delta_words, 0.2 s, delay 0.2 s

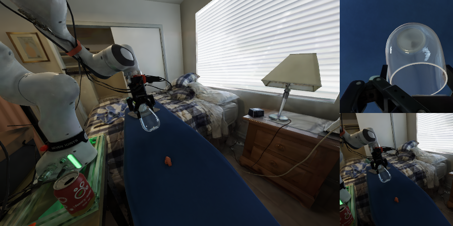R -145 209 510, 19 94 -29, -66 -10 -74, 78. Camera 289, -4 38 92, 99 11 0

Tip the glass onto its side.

R right 31 down 1 away 4 tipnear 15 cw 8 tipright 15 close 41
